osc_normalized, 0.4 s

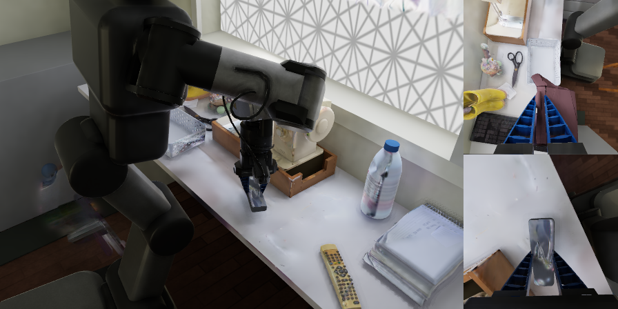R 259 -135 47, -4 -11 -99, -94 34 0, 34. L 169 480 271, 7 -45 -89, -96 -26 6, 15. Camera -269 -942 863, 40 71 -58, 87 -49 0

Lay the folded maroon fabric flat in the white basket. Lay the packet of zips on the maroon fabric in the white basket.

[-0.096, 0.461, 0.002, 0.003, -0.004, 0.228, 1.00, -0.090, 0.256, -0.106, 0.069, 0.001, 0.040, 1.00]
